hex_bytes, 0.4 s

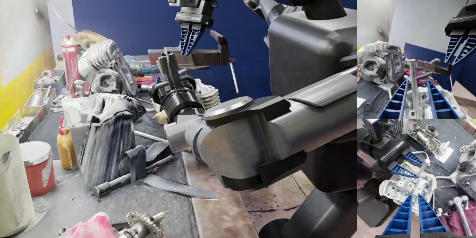R 21 233 1020, -28 90 -34, -76 0 65, 11. L -35 293 974, -27 -20 94, 94 -27 21, 36. Camera 432, 0 40 92, 100 0 0

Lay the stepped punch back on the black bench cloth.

800800800800800800E688097FA807800800800FFF
